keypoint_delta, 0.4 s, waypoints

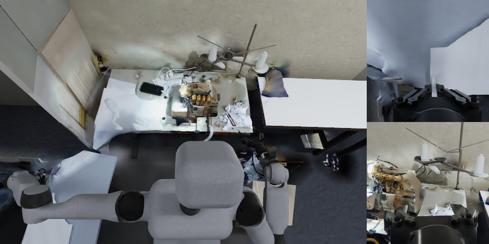R 348 1011 509, -26 29 92, 96 0 27, 88. L -864 1291 208, -24 97 -5, 5 -4 -100, 9. Camera 1335, 0 88 48, 100 0 0

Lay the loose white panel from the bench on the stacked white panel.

L540421518494501554495493536
